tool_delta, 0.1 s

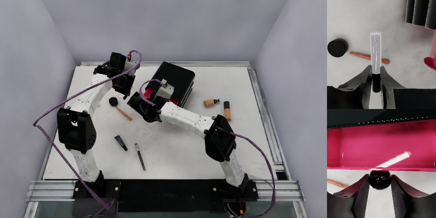R -37 812 497, 19 63 76, 87 25 -42, 30. L -180 800 575, 21 87 44, 90 0 -43, 14. Camera 965, 0 86 51, 100 0 0

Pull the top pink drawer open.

R472499464501489502497 L500500500500500500486
